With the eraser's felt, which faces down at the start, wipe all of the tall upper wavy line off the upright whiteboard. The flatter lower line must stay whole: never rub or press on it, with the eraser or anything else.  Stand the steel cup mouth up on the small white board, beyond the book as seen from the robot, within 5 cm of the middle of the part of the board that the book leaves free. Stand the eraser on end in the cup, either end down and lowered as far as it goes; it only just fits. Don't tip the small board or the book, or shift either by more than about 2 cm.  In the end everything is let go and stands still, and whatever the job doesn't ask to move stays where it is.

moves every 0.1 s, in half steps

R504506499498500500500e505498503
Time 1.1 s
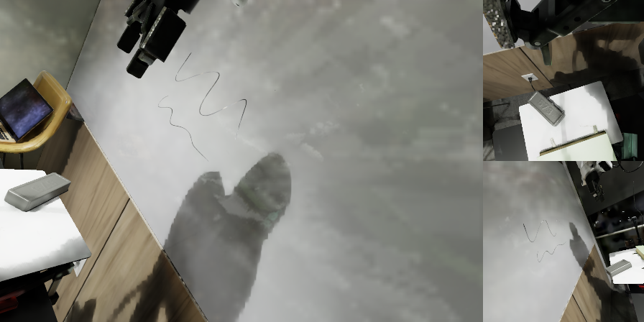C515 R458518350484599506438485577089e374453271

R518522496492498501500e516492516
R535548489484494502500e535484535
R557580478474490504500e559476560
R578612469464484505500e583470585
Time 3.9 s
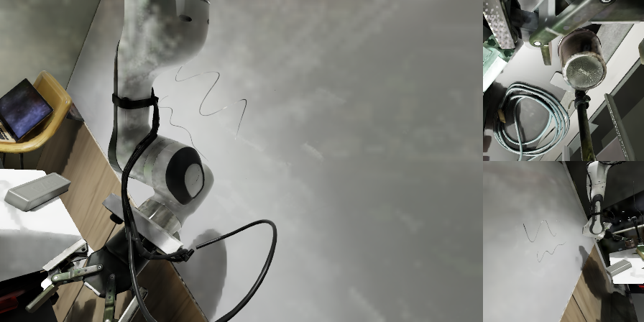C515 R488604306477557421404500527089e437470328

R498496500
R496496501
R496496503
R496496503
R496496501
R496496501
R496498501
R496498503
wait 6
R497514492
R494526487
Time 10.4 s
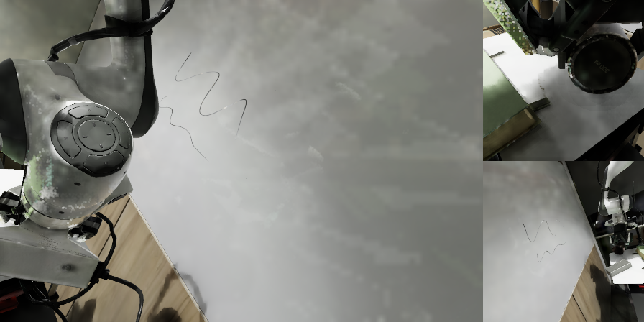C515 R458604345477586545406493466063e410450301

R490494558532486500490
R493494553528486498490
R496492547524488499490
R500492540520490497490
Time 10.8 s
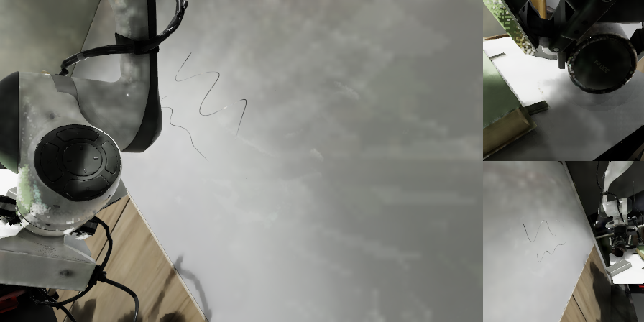C515 R456606349475582552408496462063e414451305

R501494538518492498490
R503496536516494498490
R503498534516494498490
R503492534516494498490
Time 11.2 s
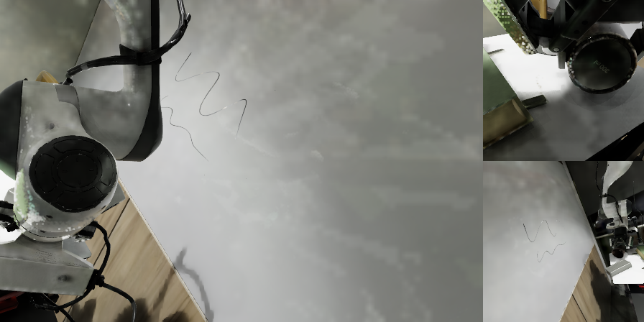C515 R455608349474581553408496461063e417452308

R503488534516494498490
R503482534514494498490
R503480534514496496490
R503478534514496496490
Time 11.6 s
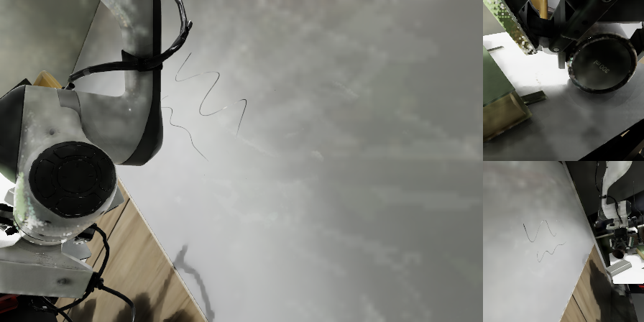C515 R456609349474581553408496461063e418453309

R503478534514496496490
R502480530512496498490
R501484520510496499490
R501488510506498499490
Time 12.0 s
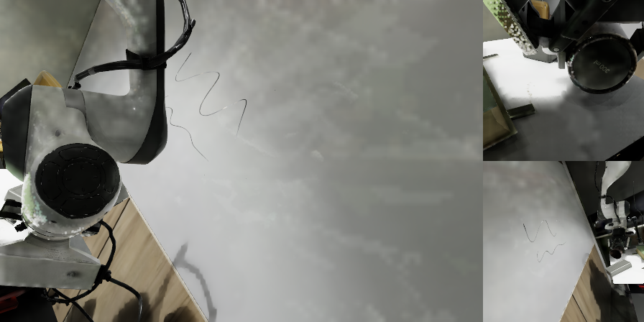C515 R456607353474578556409499459063e418453309

R500494502
R500496498
R498496498
R498496500
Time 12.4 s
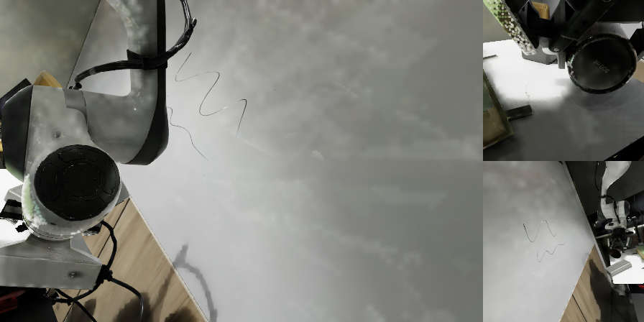C515 R456607353474578557409499459063e418453309

R496498501
R496498499
R496500499
R496500499
R496500499
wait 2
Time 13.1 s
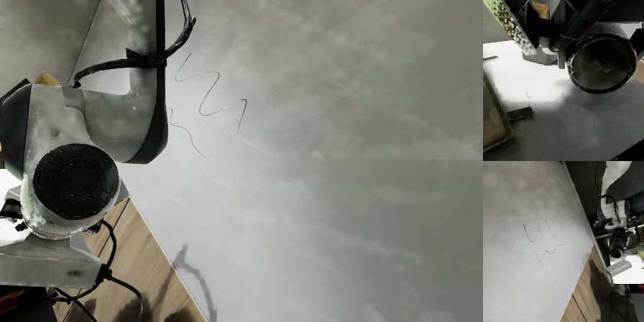C515 R456606353474578557409499459063e417453308

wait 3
R500504500
R500506500
R500512500
R502520500
R502526500
R502532498
R500530498
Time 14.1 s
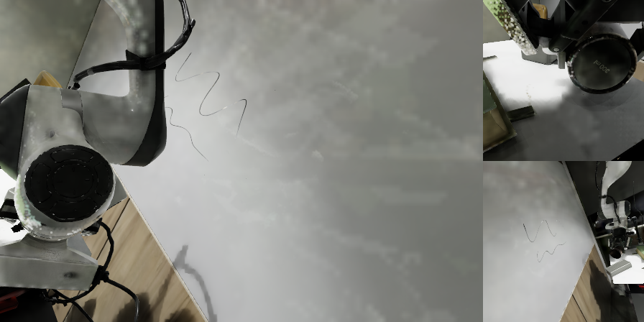C515 R456607353475577558408500460063e418453309

R500528498
R502524502
R504520501498496498527
R506518503498496498527
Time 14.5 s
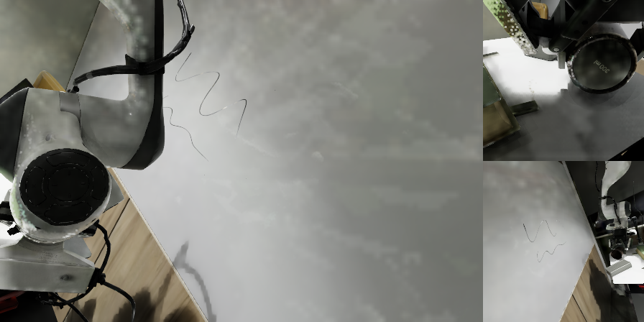C515 R455608353474577558408499460067e419453310

R506518503498498498527
R506518501498498500519
R506516499498498500510
R504512497
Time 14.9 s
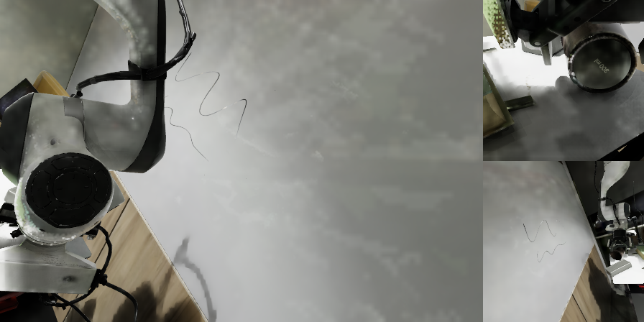C515 R456610353474578557409499459089e420454312

R504506497
hold
R500496500
R500494500
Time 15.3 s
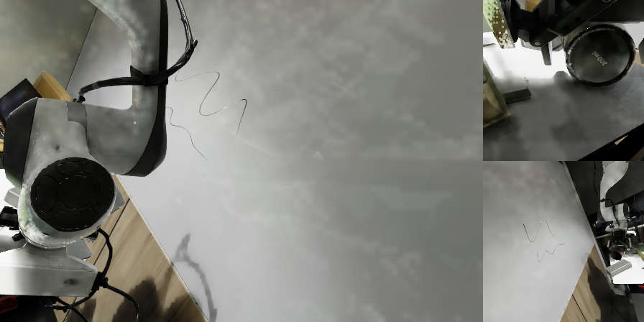C515 R456611353474578556409499459089e421455313

R498494500
R498494500
R498494500495502497500
R500494500489502493500
R500494498474500487500
R498492498461502481500
R492490499453502478500
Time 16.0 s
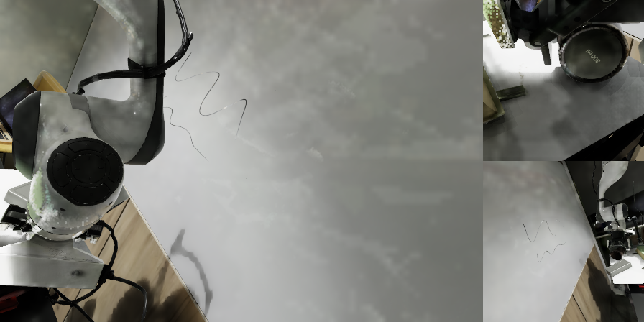C515 R458612353478585547409500459089e418454313

R488486498448500477500
R489484495448500477500
R493484491450502475500
R495484491450504475500
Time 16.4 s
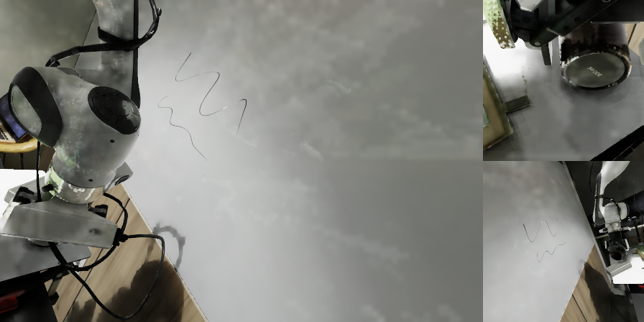C515 R457612353486596526410498457089e412452314

R495486491452504474500
R495486495454504472500
R497486494453504470500
R497484496451504468500
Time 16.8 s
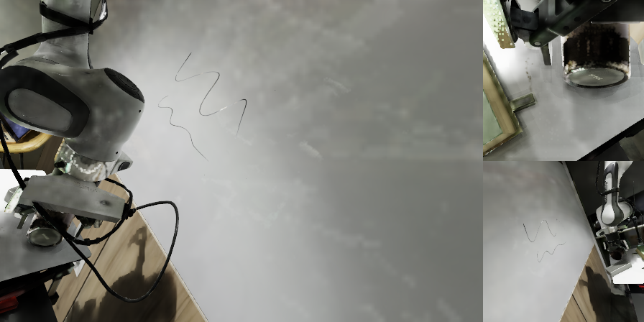C515 R457612351496600500410496457089e410452314

R498484498447504467500
R496484499443504466500
R500484498440504464500
R510482503440504462500
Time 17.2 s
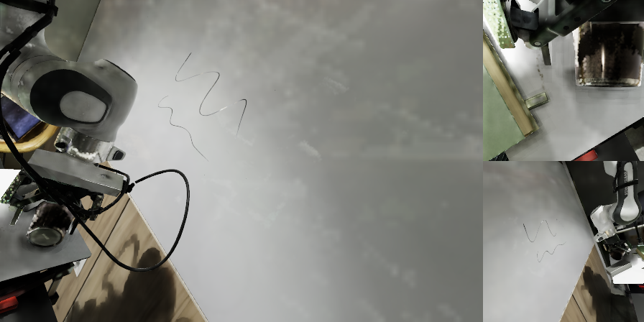C515 R454611350507597476410496457089e408452316

R519486507444504463500
R521492509447502467500
R519498509449500469500
R518500510449500469500
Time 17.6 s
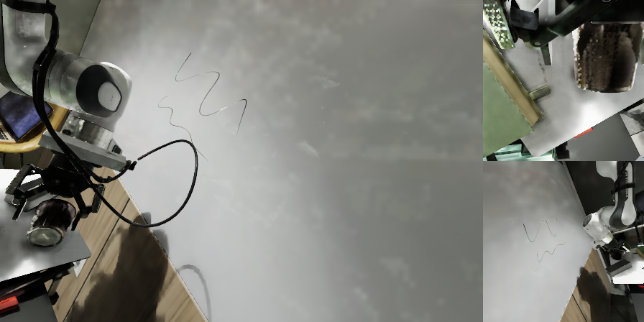C515 R455608349517587454409497459089e406454323

R516502510449498469500
R516502512456498472500
R518502514464498475500
R516502514477498481500
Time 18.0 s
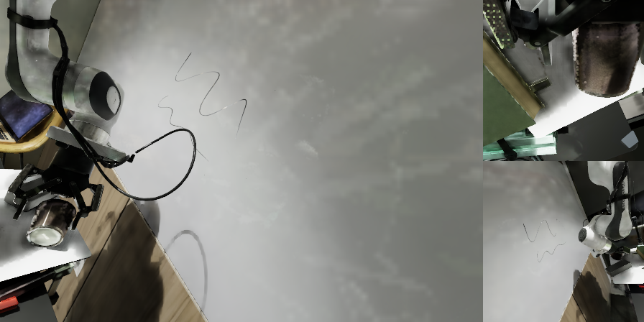C515 R455608349527571435409497460089e403460337

R514500512488498486500
R512498511494498489500
R507494509497500490500
R505494509499498492500
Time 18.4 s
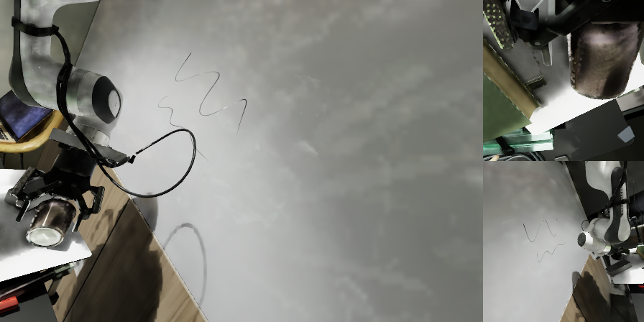C515 R456609349528568432409497460089e403463340

R506494511499498492500
R503496510499498492500
R503498506
hold
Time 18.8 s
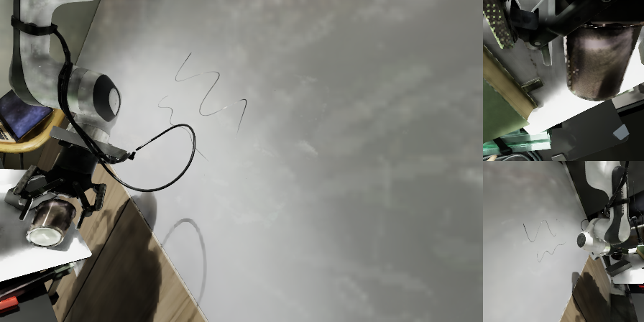C515 R457608350531567432409500459089e402463341

hold
hold
hold
hold
hold
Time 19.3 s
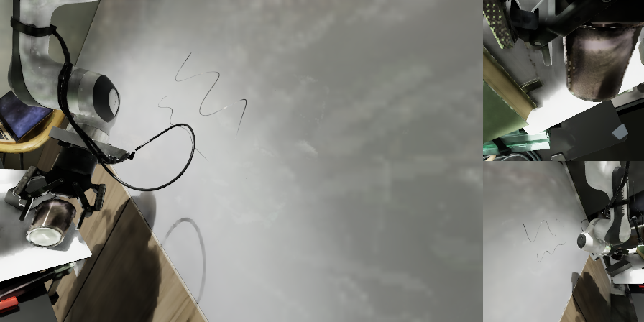C515 R457609350531566432409501459089e402463341

R500498500500500502460
R500498500500500502460
R500498500500500502460
R500500500500500502460
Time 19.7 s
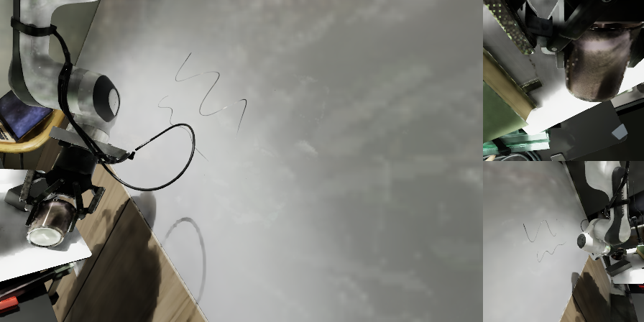C515 R457608350531566432409501459066e402463341

R500500500500500502460
R500500500500500502460
R500500500500500502460
hold
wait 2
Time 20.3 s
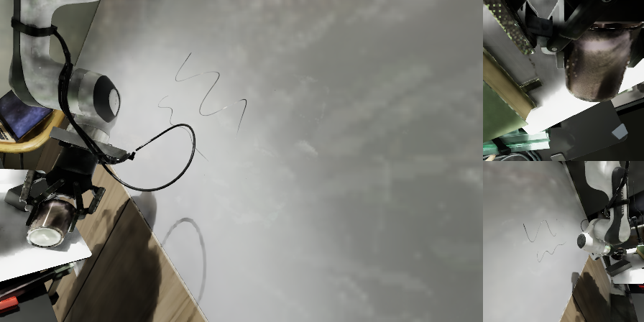C515 R457608350531566432409501459066e402463341

hold
R498490500509500505490
R496482501515500508490
R496470503530500514490
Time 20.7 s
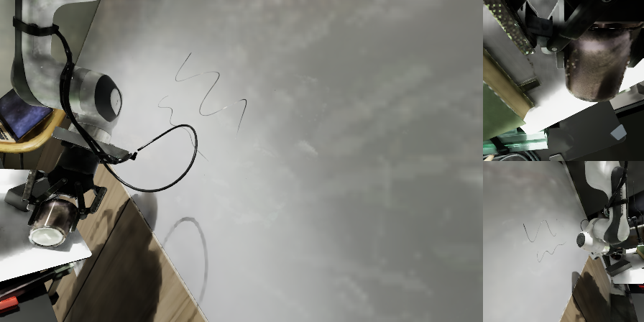C515 R458608351530568433409500459066e403462339

R492462501543502520490
R487464496552502525490
R483470492556502527490
R475480493558502528490
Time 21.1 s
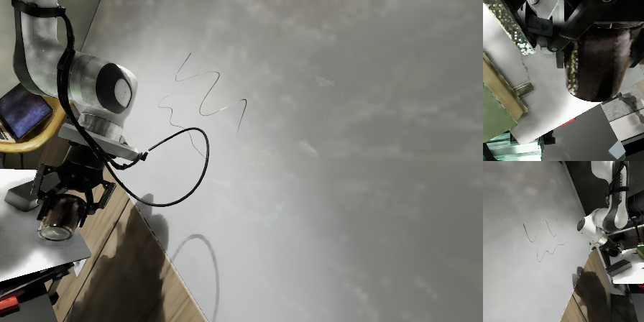C515 R460604352522583449409499459066e405455325

R469488496560500528490
R465492499558500526490
R466494501558502526490
R468494504558502526490
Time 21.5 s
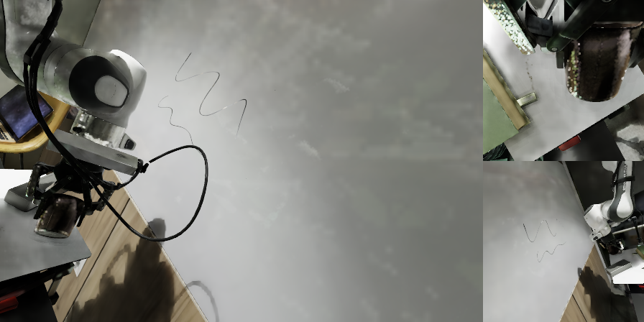C515 R458604352512595470409498459066e406451312

R471492506558502526490
R475492508558500524490
R477490507558500522490
R479490507558500522490
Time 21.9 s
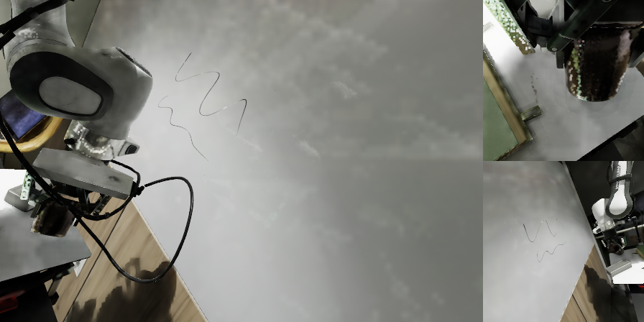C515 R457604353498600496409496460066e406449304

R479490509555500521490
R480490513555500521490
R482492515555502521490
R482492513555502521490
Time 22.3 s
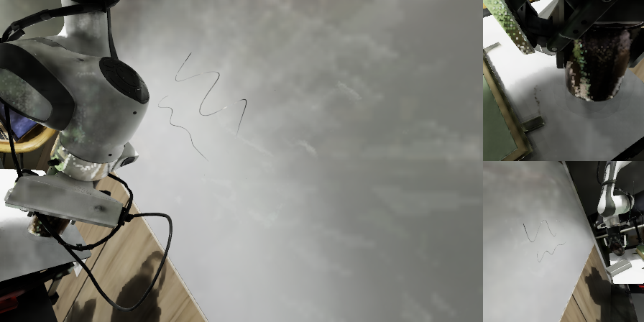C515 R454603353485595526409496459066e408449298

R484490514556502523490
R488490518551502519490
R493494521547502518490
R495504519530502510490e484508603
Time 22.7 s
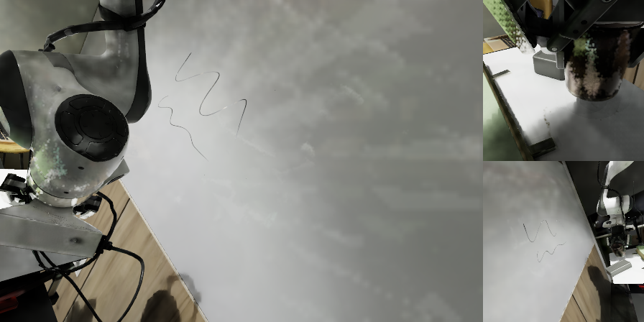C515 R450601356473581552409496459066e411450298

R499516510512500500490e476508618
R502526502
R500526498494498497490
R501526494494500497490
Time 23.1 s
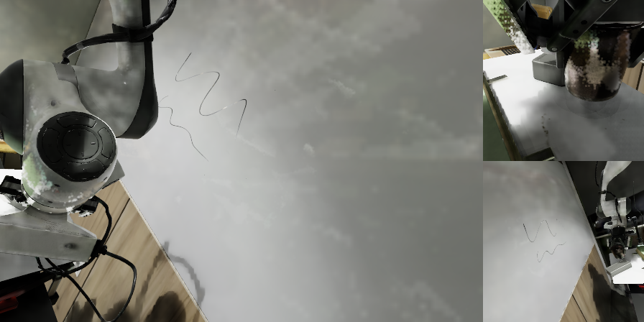C515 R448603359472578556409497458066e408451310

R505526491494502497490e487514568
R509526491494502497490
R511524488495502497490
R512522486
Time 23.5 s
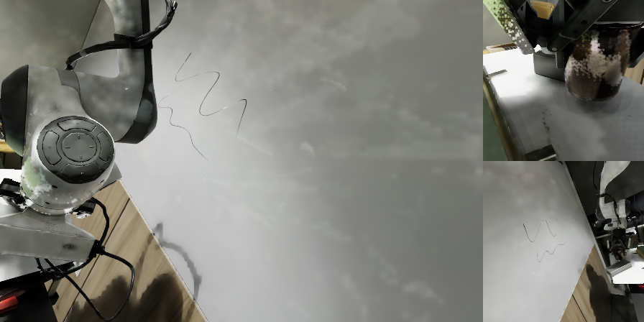C515 R447605360472579555410497457066e407452317

R514518486496504499490
R514514486496504499490
R514510488496504499490
R512508488
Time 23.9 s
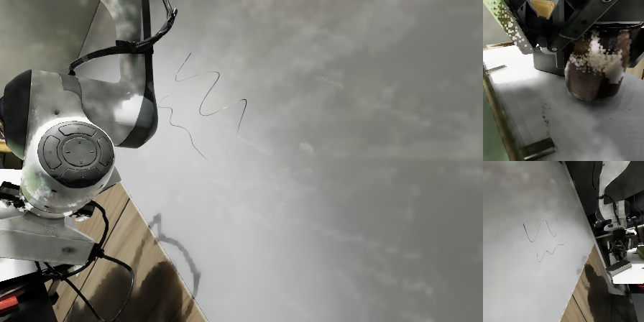C515 R448607359471579554410497457066e407453321

R512506488e504500501
R511506488
R511504490
R509502493
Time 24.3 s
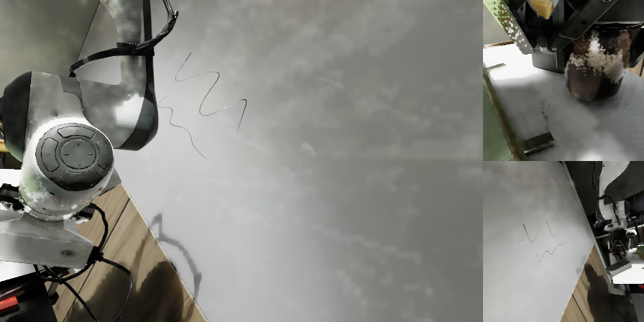C515 R449607358472579554409496459066e407454322

R505502495
R504502497
hold
hold
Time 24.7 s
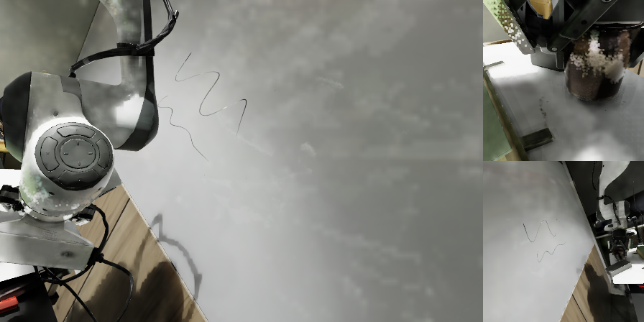C515 R449607358473580554409497459066e407454322

hold
hold
hold
R498498500500500500523
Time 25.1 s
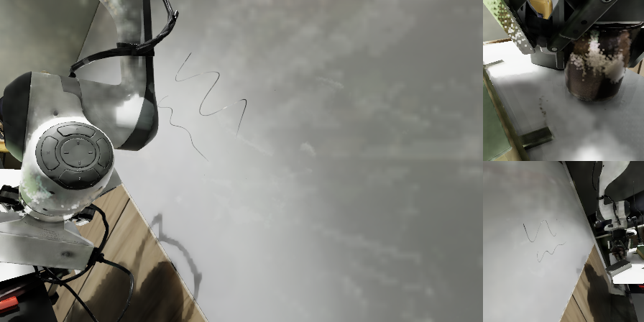C515 R449608358473580553409497459066e407454322

R498498502500500500523
R498498502500500500523
R496498503500500500516
R496498501500500500507
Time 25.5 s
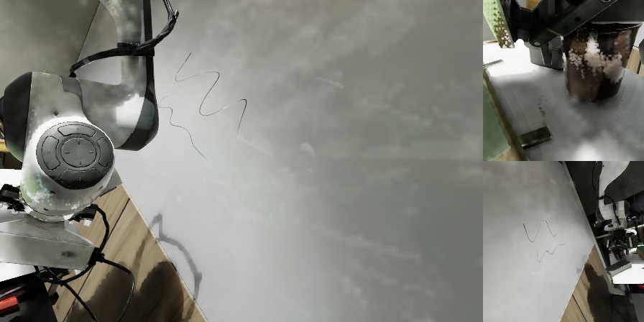C515 R450608358473580553409497459089e407454322

R496498501
R496498501
R496500501
R496500499
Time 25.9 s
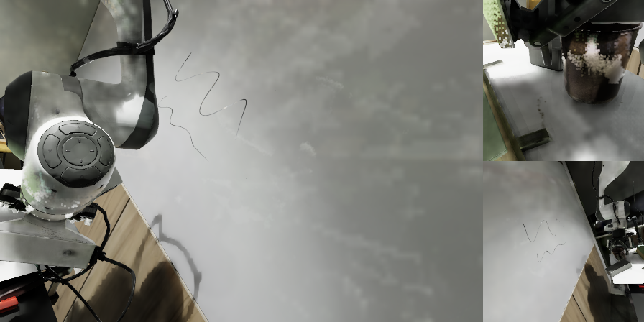C515 R449607358473580553409497459089e407453321

R496500499
R496500499
hold
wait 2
R502480498494502499500
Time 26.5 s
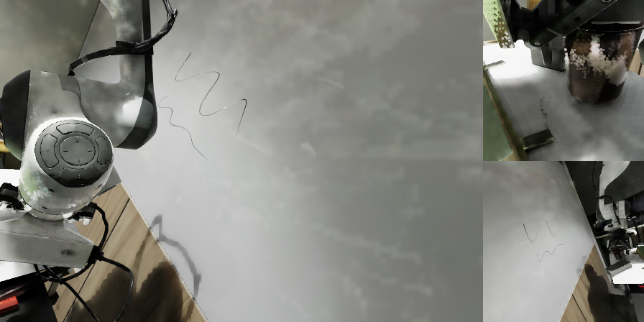C515 R449607358474581553409497459089e407453319

R502460498488504498500
R497426506477506497500
R489394524475510495500e493482214
R484392543473516492500e465488277
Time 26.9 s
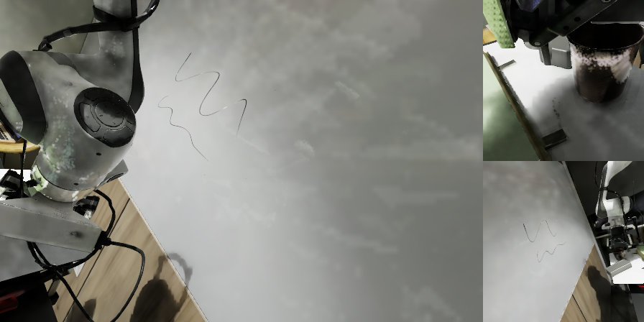C515 R449605354473588539409490460089e410450302

R491394550468518484500e433492352
R490416548459520481500e422490434
R483446539447520481500e428490502
R472478530439518484500
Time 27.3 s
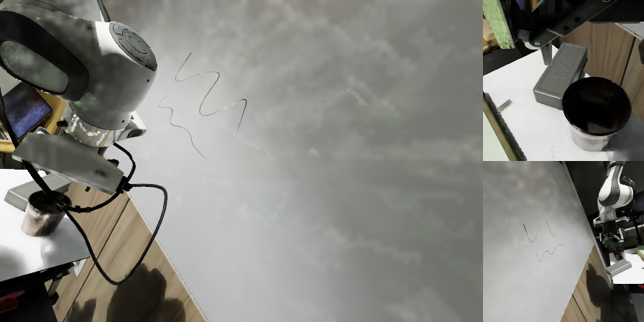C515 R448590364482594530406492467089e402449284

R467500523436518489500
R468512519437516495500
R478518513435516497500
R485520510435516497485
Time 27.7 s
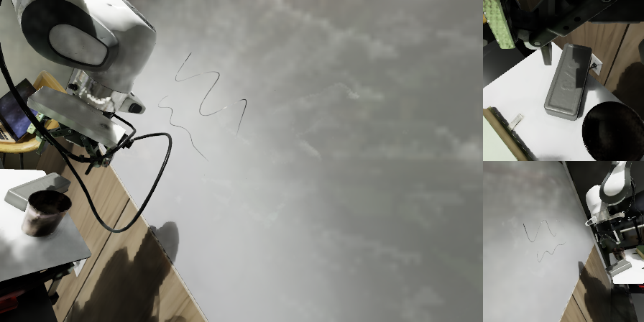C515 R442586371492600505403493479088e397448291

R489522510433516497485
R489524510433514495487
R489524510431514496500
R489524512431514496500
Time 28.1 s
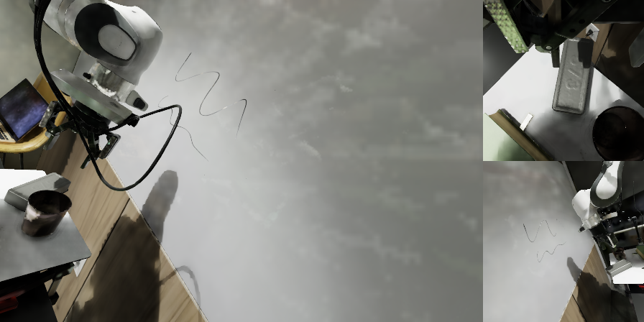C515 R439585374494598484401492487074e398448301

R486524514431514496500
R486524516430514494500
R488522516432512493500
R491524509445510496500
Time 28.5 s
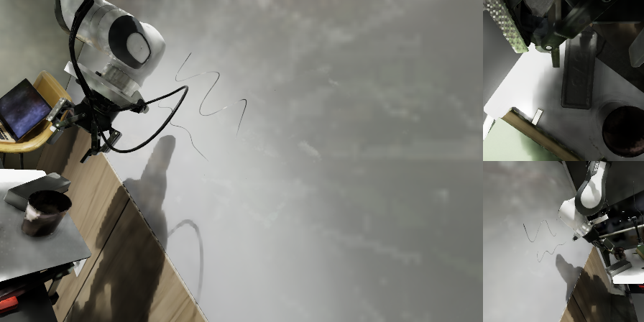C515 R436585379496590457400494498074e402452318

R495522507451508497500
R496520501453508496500
R494516499453508496500
R492514499457506496500
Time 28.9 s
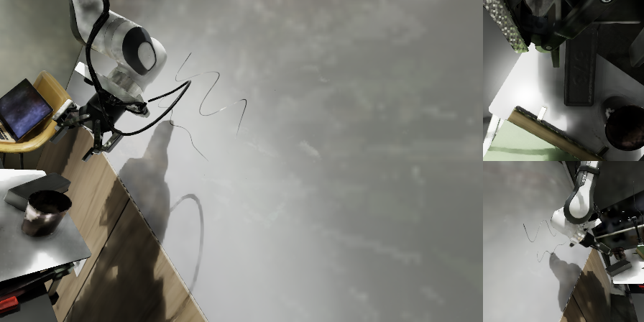C515 R436585381495583445400496503074e404456329

R490516499457504498500
R490516499457504498500
R493516495464504499500
R497516492471502498500
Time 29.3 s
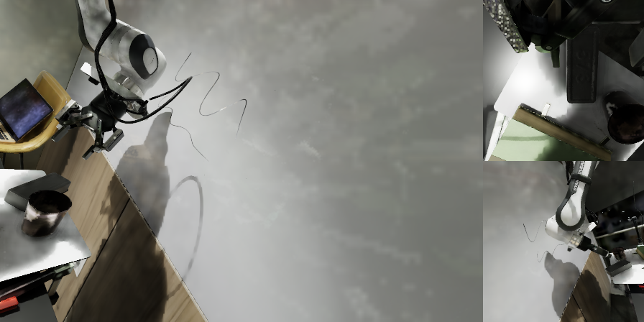C515 R435585384495577437400498506074e405460336

R498516486476500499500
R498514482480500501500
R495512480480500501500
R495512478482500501500
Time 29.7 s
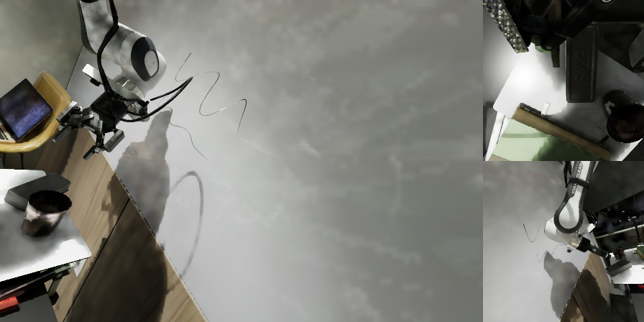C515 R435585384495575434400499506074e405462338

R496514482484500502500
R496512488488500502500
R499508492492500501500
hold
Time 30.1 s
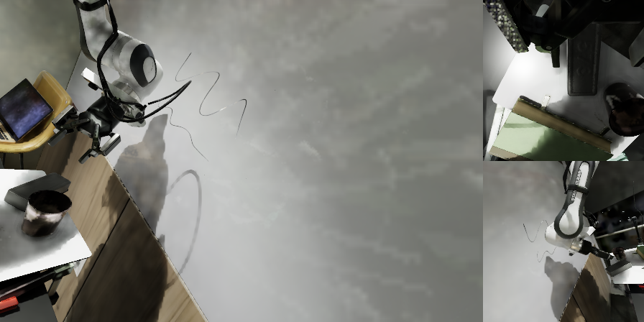C515 R434587382495571430400499506074e406464341

hold
R500494500
R500494500
R500496498
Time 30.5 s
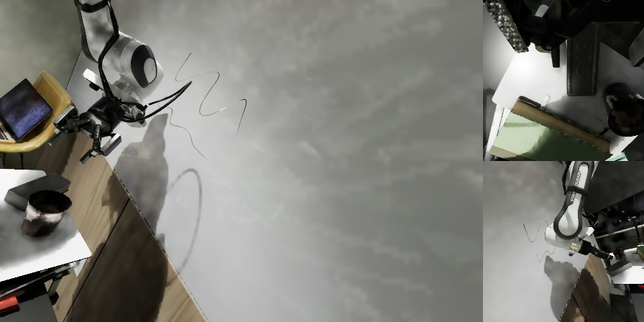C515 R435587382495570429400499506074e406464342

R497496496
R497496496
R497496496
R497496496
R497498496
R497498496
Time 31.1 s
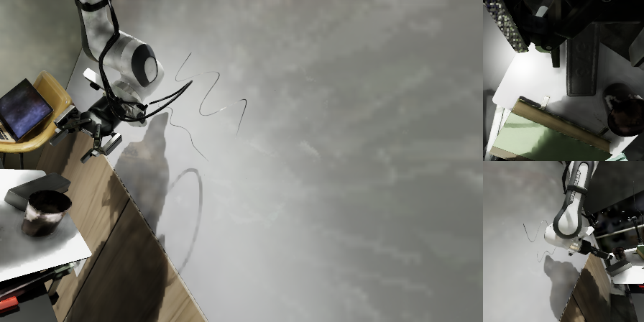C515 R435587382495571429400499506074e406464342

R497500494
R497502494
R497502496
hold
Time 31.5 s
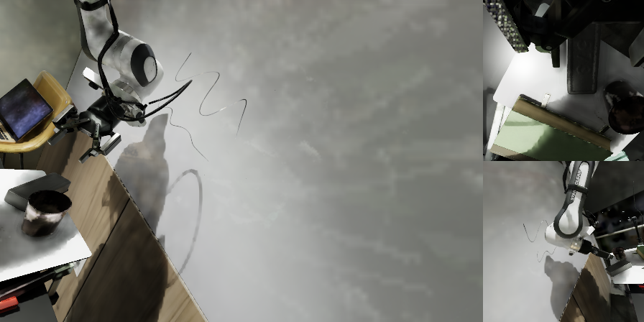C515 R434587381495570429400499506074e406464341

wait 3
R500516502
R500530502
R500558502
R501584504502498500500
